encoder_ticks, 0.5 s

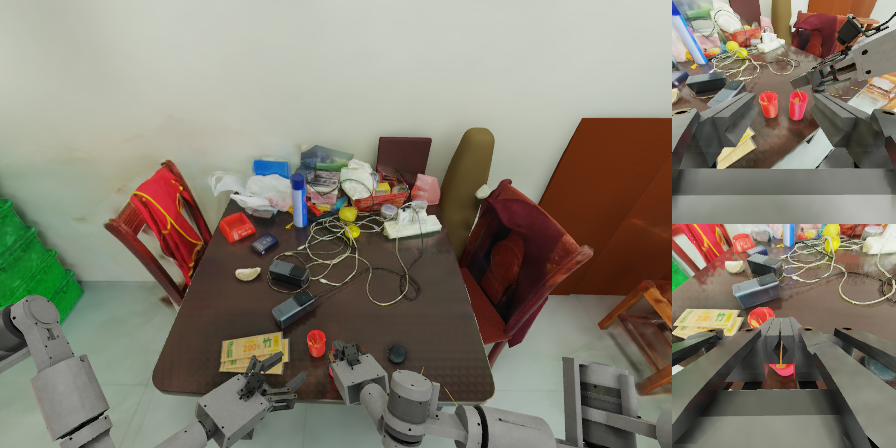R joints 123 -95 -149 -83 -18 72 71, 488 -6 118, 73 27 -63, 29 -96 -7, 1. L joints 45 70 41 -109 43 87 -121, 414 104 172, 68 -57 -45, -64 -77 0, 60. Torso joints 88. Base. Camera 105 -1 900, 73 0 -68, -1 -100 0
3451,963,356,1103,1845,2862,2857,1,2555,2846,2510,808,2538,3039,671,60,88,0,0,2048

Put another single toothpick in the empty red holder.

3389,966,352,1125,1736,2776,2873,1,2555,2846,2510,808,2538,3039,671,62,88,0,0,2048
